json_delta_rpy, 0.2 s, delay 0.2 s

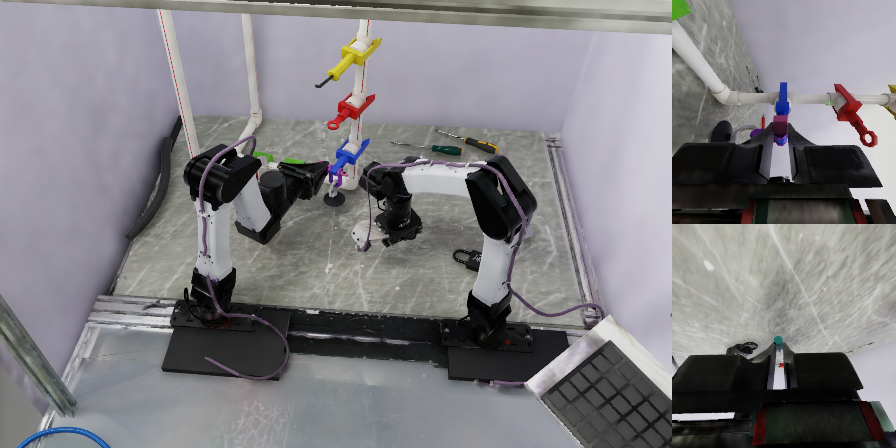R 229 -127 79, 15 -4 -99, 81 58 10, 11. L 371 97 153, 93 -37 1, -2 -1 100, 19. Camera -740 -45 1165, 67 7 -74, 9 -100 -1

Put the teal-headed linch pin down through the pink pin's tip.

{"right": {"position": {"x": 5.0, "y": 9.8, "z": 9.1}, "rotation": {"roll": 6.1, "pitch": -0.2, "yaw": -4.8}, "grip": 0.00}, "left": {"grip": 0.00}}
